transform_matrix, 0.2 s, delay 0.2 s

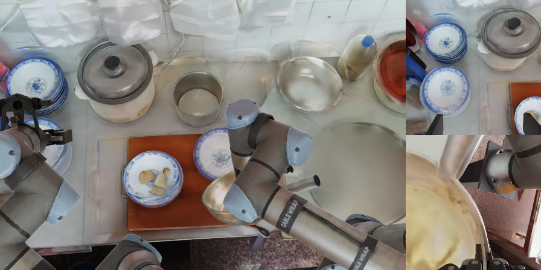R 206 -124 261, -48 -13 -87, -84 -22 50, 6. L 371 369 438, 49 2 -87, 0 -100 -2, 88. Camera -90 31 1519, 37 -2 -93, -7 -100 0
right matrix: 0.255 -0.839 -0.481 0.206 -0.967 -0.219 -0.131 -0.124 0.005 0.499 -0.867 0.261; gripper: 0.006
left matrix: 0.874 0.000 0.485 0.371 -0.010 -1.000 0.018 0.369 0.485 -0.020 -0.874 0.438; gripper: 0.088

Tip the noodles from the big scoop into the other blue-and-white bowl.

right matrix: 0.256 -0.642 -0.723 0.263 -0.967 -0.170 -0.191 -0.108 0.000 0.747 -0.664 0.285; gripper: 0.000
